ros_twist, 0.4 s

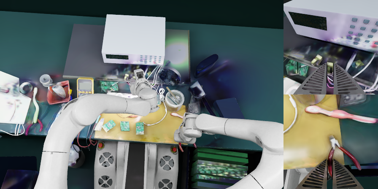R 374 -228 22, 5 -1 -100, -9 -100 0, 12. L 679 27 109, 66 23 -72, 31 -95 -1, 17. Camera 58 -17 1316, 40 0 -92, 5 -100 2

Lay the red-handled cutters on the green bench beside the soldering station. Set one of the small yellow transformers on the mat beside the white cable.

right_twist: {linear: {x: 0.021, y: -0.064, z: 0.041}, angular: {x: 0.00, y: 0.00, z: 0.00}}
right_gripper: {position: 0.000}
left_twist: {linear: {x: -0.120, y: -0.091, z: 0.019}, angular: {x: 0.00, y: 0.00, z: -0.37}}
left_gripper: {position: 0.000}
